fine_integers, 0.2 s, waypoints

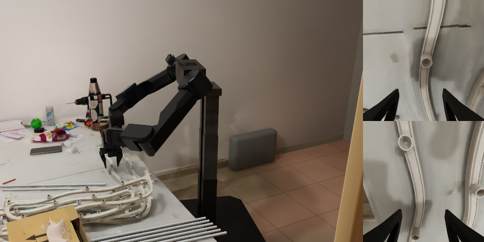R 506 -84 45, 2 0 -100, 96 27 2, 56. L 538 146 45, 1 -1 -100, -98 -21 -1, 58. Base. Camera 478 1896 910, -16 -93 -34, -99 17 0
50604,-8436,4477,18813,24937,226,5607,53781,14626,4512,-24465,19701,-199,5844,0,0,0

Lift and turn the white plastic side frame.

49148,-8438,2404,18863,25239,-99,5564,52800,14510,2654,-24423,19852,88,5815,-3,0,0
